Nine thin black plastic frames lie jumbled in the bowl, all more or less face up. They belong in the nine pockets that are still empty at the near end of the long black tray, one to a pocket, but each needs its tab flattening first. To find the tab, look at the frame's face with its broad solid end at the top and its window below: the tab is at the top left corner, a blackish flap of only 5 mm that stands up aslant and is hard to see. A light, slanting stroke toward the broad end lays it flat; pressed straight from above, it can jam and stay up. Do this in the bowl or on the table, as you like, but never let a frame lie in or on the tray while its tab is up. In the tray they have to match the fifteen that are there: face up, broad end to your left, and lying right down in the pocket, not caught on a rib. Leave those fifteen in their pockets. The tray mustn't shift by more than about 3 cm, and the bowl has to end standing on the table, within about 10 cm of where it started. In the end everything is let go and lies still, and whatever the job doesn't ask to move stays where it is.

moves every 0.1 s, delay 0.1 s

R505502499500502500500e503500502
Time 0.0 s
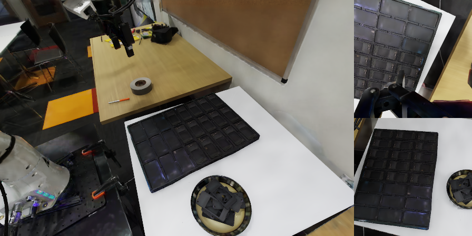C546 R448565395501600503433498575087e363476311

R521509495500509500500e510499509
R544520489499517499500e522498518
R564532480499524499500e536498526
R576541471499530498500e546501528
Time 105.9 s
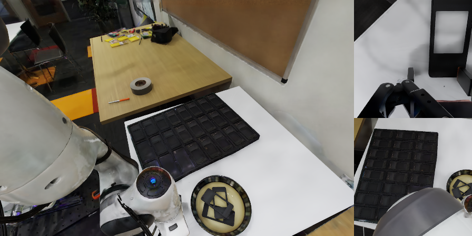C546 R481673288500600500535500594063e429509286

R501503500
R501503500
R501503500
R501503500
R501503500
R501503500
R501503500
R501503500
R501498500
R501494500
R495493505
R489494510
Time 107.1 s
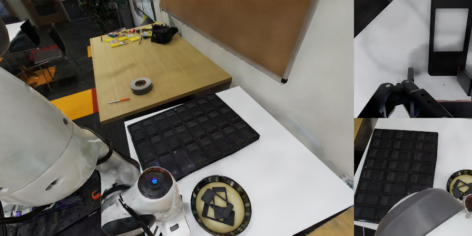C546 R481672288500600499535500594063e429509287

R485497515
R487498513
R488500511
R489502510
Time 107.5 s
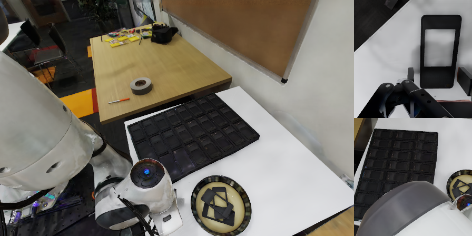C546 R475671294500600500535500594063e429507290

R494504506
R498506502
R501506499
R501506499
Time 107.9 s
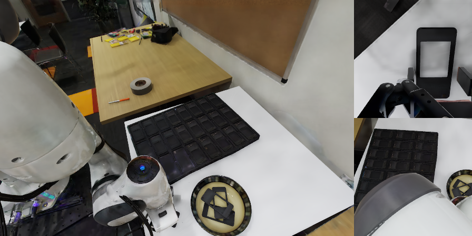C546 R473673295500600500535500594063e431507292

R501503500500501500472
R500501501500501500472
R501500501500500500474
R500500500500500500483
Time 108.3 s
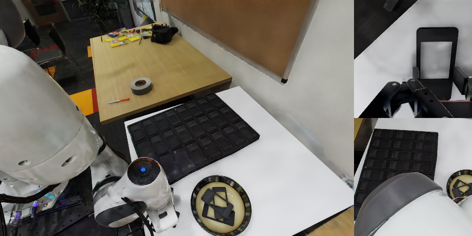C546 R474674295500600500536500593051e431507292

R500501500500500500484
R500501500500500500484
R500490500
R500479500
R499463499500492500490
R497457499500484501490
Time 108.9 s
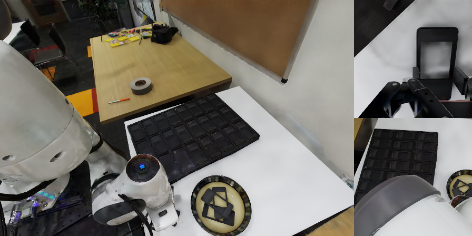C546 R474666296501600499531500595051e427503291

R497474500501490501490
R497493500
R499505504
R501501501
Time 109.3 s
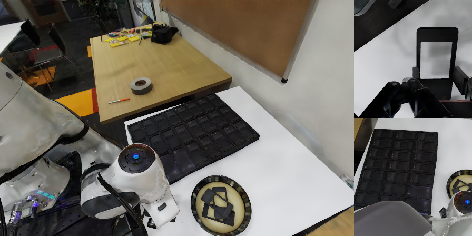C546 R473660296500600501523499597051e419497289

R501498498
hold
hold
hold
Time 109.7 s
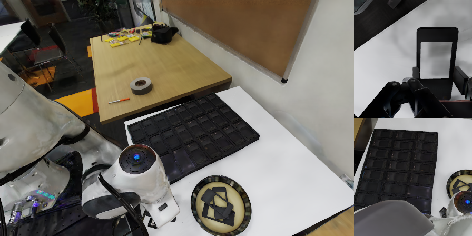C546 R474660295500600500523500597051e419497289

hold
R500500501500499500490e501500502
R500500505500496500490e502500504
R500500510500493500490e503499507
R500500515500491500490e504499509
R500500518500488500490e504499511
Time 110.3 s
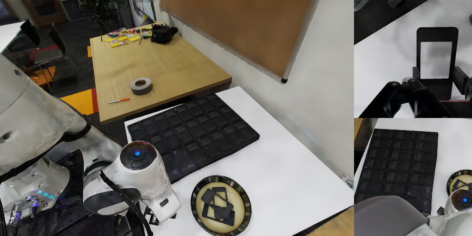C546 R473660298499600500515500599051e420497291

R500501522501485500490e505499513
R499501525501482500490e505499516
R497501527501480500490e505498519
R496500529501479500490e504498521
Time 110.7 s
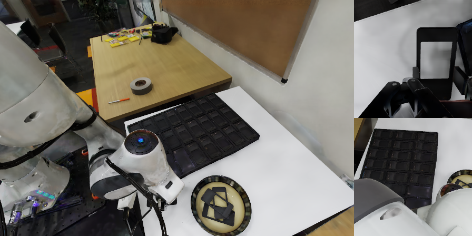C546 R473660308499600501491499600051e422497296

R495500531501477500490e503497522
R494500532501475500490e503498523
R492500533501474500490e502498524
R491500533501474499490e501498525
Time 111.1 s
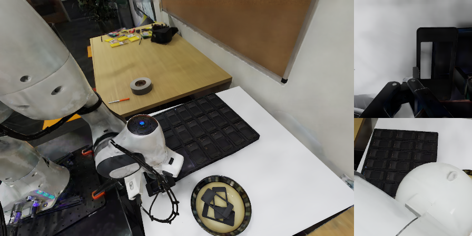C546 R470660321498600502456497590051e423496305

R490500533500473499490e500498526
R488500532500472499490e499498526
R487500531500472500490e497498526
R487500530501472499490e496497526
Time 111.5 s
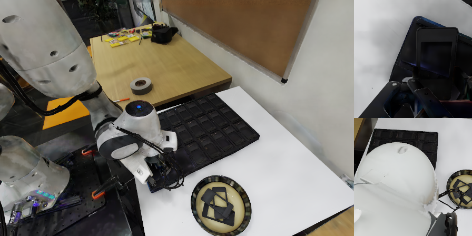C546 R465660337497600502420497560051e423495317

R486500529501472499490e495498525
R485500527500473499490e493498524
R484499525500473499490e492497523
R485499523500474499490e491497522
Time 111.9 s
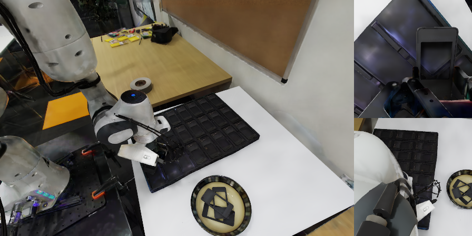C546 R459660348497600501404497527051e421494326

R485499521500476499490e491498521
R486499519500477499490e491498519
R487499517500478499490e491498517
R487499514500480499490e491498515
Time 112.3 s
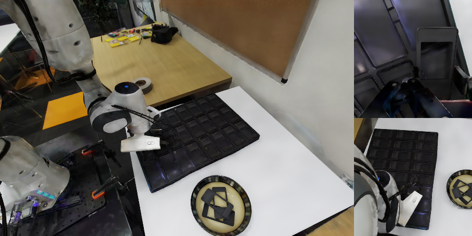C546 R452660358498600501401498486051e417493335

R488499512500482498490e492499514
R490499510500484499490e492499512
R491500508499487499490e493499510
R494500507499490499490e495499507
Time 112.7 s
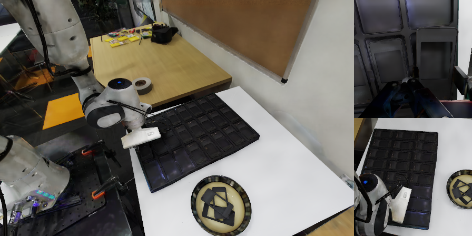C546 R447659362499600500407499463051e414493340

R495499505500492499490e496499505
R498499502500496500490e498499502
Re499500501
hold
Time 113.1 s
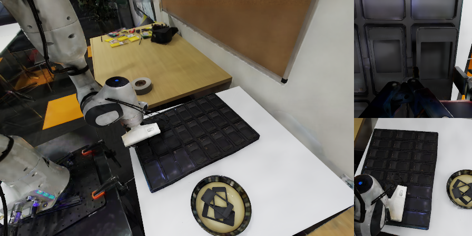C546 R446659363500600500410500457051e412492341

hold
hold
hold
hold
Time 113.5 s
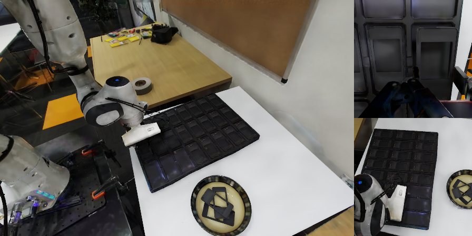C546 R446659363500600500410499456051e412492341

hold
R500506500
R500512500
R501515501
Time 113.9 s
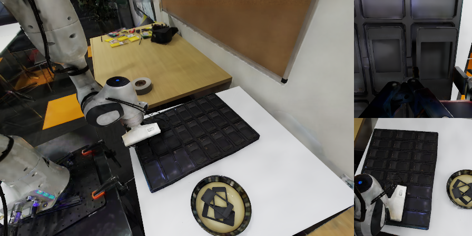C546 R446660363499600499410499456051e413493342

R501512501
R501506501
R500503501
R500502501501499499514
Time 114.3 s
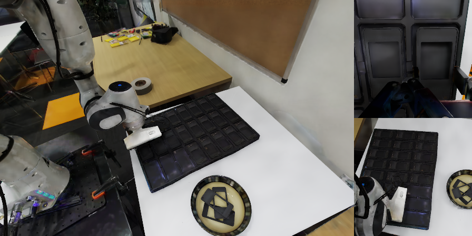C546 R446664364499600499410499456051e417496344

R500502500501499499512
R500502499500500500512
R500501499500500500505
R500490501
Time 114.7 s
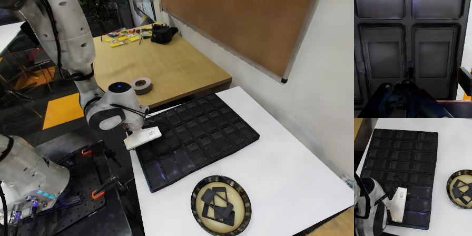C546 R446665363500600500410500456063e415495343

R500479501
R499467500500494498500
R498464499499488496500
R498480498499492497500
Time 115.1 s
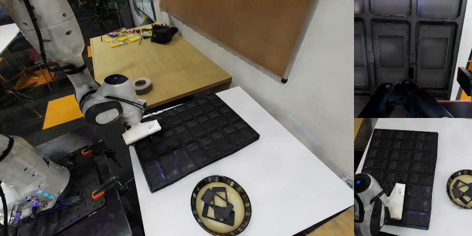C546 R447654364503600500415503448063e409490340

R498495498
R501503498
R501501500
hold
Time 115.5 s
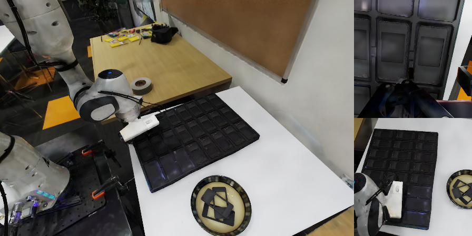C546 R446652364504600500416503447063e405487339

hold
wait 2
R504500499e502501498
R515501496500499500500e507502497
R530501492500497499500e513505495
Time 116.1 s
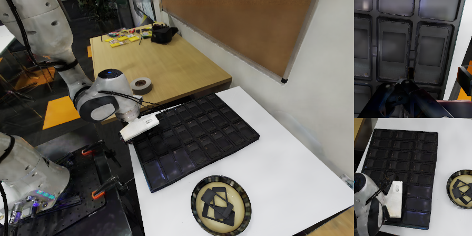C546 R448652363504600500416504446063e406488338

R544503486500495499500e519508494
R554503481500494499500e524511491
R562503473500494499500e527512487
R567503465500493498500e528514483
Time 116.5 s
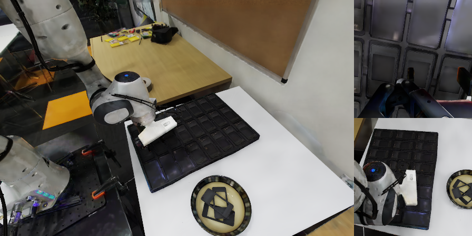C546 R466652356506600500420505441063e413490335

R567503456499493498500e528515479
R565503449499493498500e527516476
R562502444499492498500e525516473
R556501441499492498500e522516471
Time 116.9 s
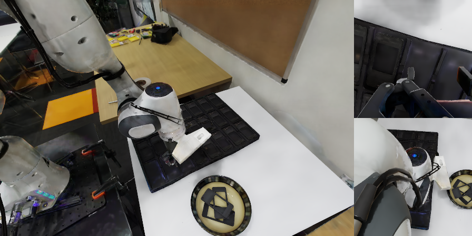C546 R497652333511599500427508432063e424497324

R547502442499493499500e519516472
R539501445499494499500e515514474
R530501452500495499500e512512477
R521501464500497499500e508509483
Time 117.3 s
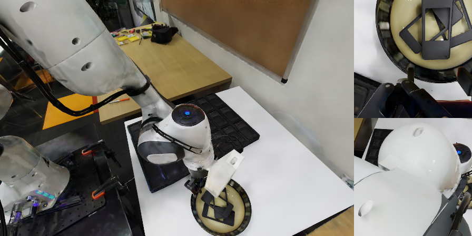C546 R514652309514599499434509426063e430502314

R512501480e505506490
R505501495e503503497
R501502502
R500502501
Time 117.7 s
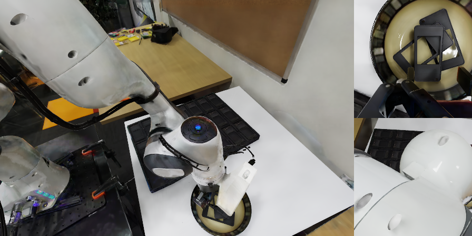C546 R517652304514599500434509425063e431503310

hold
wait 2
R502515500
R505528501499500501500
R506533501498500501500
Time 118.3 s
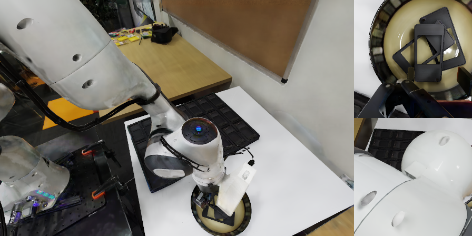C546 R517655304513599500434508425063e433505311

R507526500
R504514499
R502511498
R501508499
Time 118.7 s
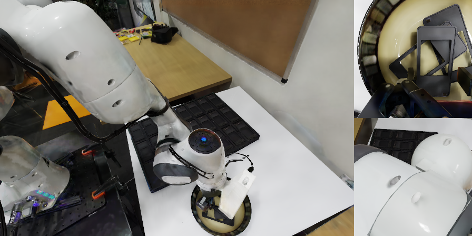C546 R518666304512599498434507425063e439513312

R502505501
R502501501499500500472
R501500500499500500472
R500500500500500500474
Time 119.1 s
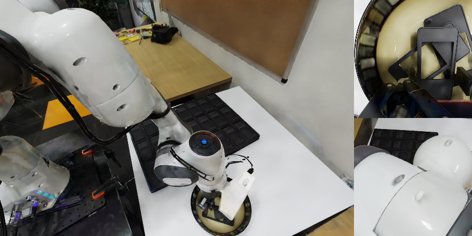C546 R519667305513599497434506425051e440514312

R499501499500500500483
R499501499500500500484
R499501500500500500484
R499496500
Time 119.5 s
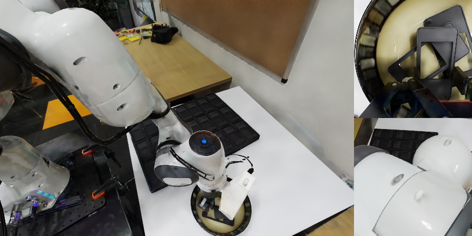C546 R519667304513599498434506425051e439513312

R498492500
R498481500501500504490
R498474500501500508490
R500470501502500510490
R501472501502500509490
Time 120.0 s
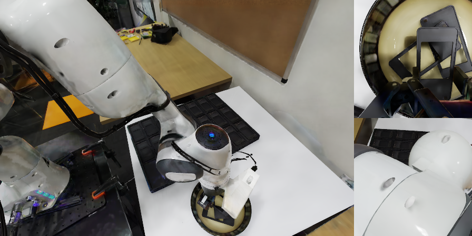C546 R518659304506600498434502425051e437510312

R500486501502500505490
R500495501
R499501502
hold
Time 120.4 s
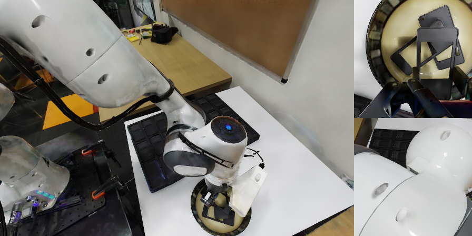C546 R518655305499600500434499425051e435507311

R501498500
hold
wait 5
R487500499500503500490
R474500497500505500490
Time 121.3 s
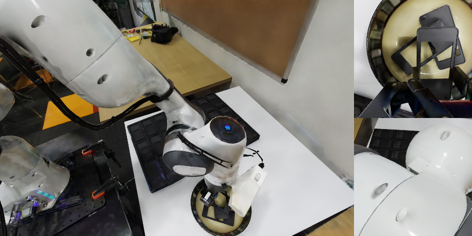C546 R517654305499600500433500426051e434507311

R466500495499506499490
R468500495499506499490
R469501496500506499490
R469501496500507499490
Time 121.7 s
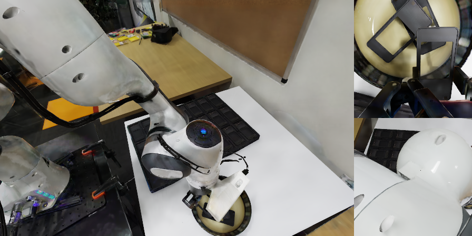C546 R504654303499600500427500432051e430502311

R469501495500507499490
R469502495499506500490
R470502496499506500490
R469502496500506500490
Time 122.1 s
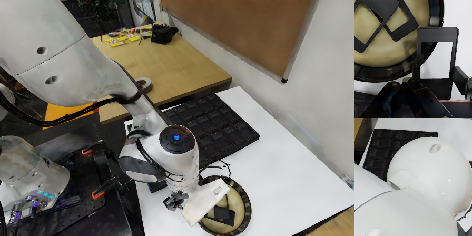C546 R491655301499600500421499439051e426497310

R469503496500506499490
R470505495500506499490
R472510496500506499490
R473514497500506499490
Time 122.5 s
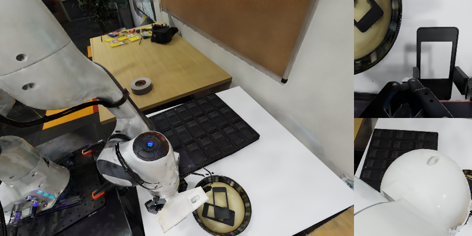C546 R478657299499600500416500446051e423495310

R482522497500506499490
R490529499499506500490
R500529500500506500490
R503525501500506499490
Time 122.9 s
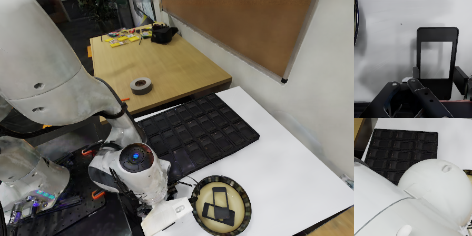C546 R470668298499600500411499455051e428500308

R503516499500504499490
R501512499
R503507501
R502505501
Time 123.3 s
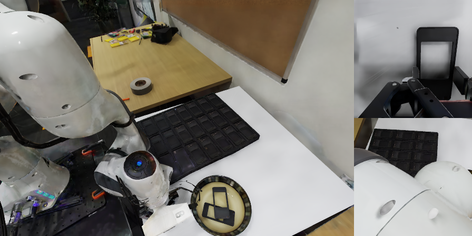C546 R471673298500600500409500458051e433505307

R502503500500500500514
R502502500500500500512
R502502500500500500512
R501502500500500500505
